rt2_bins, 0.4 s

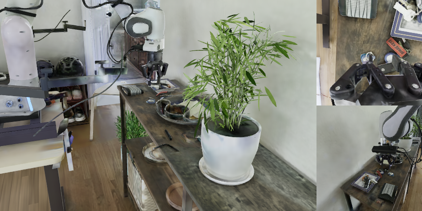R 569 -29 85, -1 0 -100, 99 17 -1, 47. Camera 120 -1325 553, 31 86 -39, 94 -34 1

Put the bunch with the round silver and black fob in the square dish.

0 114 109 117 129 127 98 121
